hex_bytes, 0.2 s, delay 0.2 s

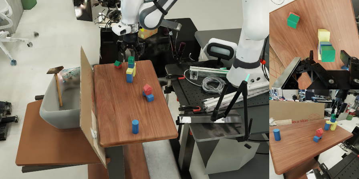R -23 785 1183, 0 100 1, 97 0 -23, 66. Camera 913, 0 64 76, 100 0 0

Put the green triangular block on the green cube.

8CF66B7287EA7E883E41B
